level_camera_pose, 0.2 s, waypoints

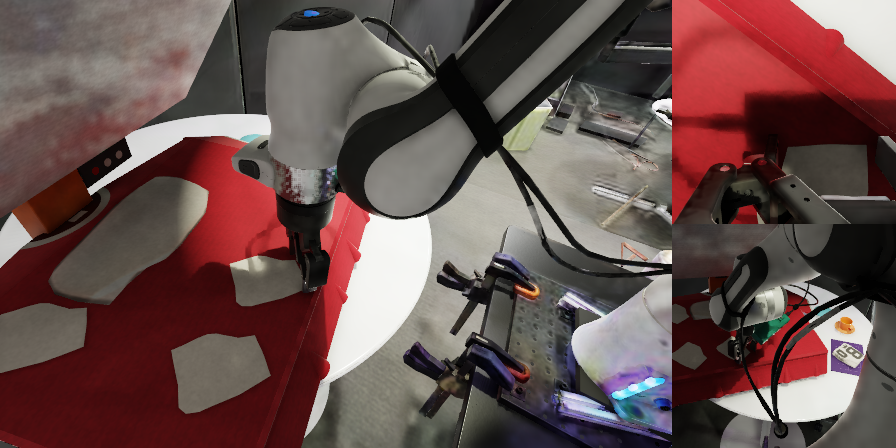R -13 414 330, 0 100 0, 35 0 -94, 70. Camera 526, 7 69 72, 100 -10 0
R497603333500600500535500406070

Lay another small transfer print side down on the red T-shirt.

R497603333500600500535500406078
